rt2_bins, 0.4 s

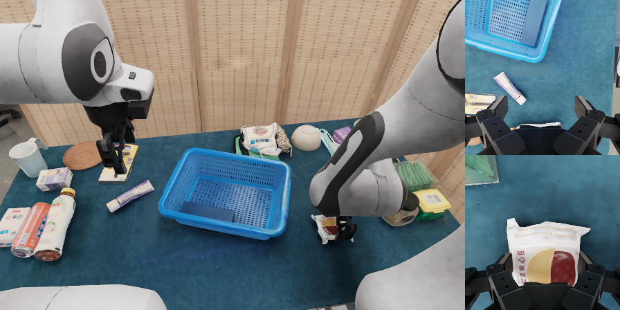R 331 -265 24, -1 1 -100, -100 -6 1, 74. L 339 253 322, 4 1 -100, -100 -1 -4, 85. Camera -106 46 737, 72 -3 -69, -4 -100 0

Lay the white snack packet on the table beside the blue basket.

0 128 128 128 128 128 128 33 128 128 128 128 128 128 0
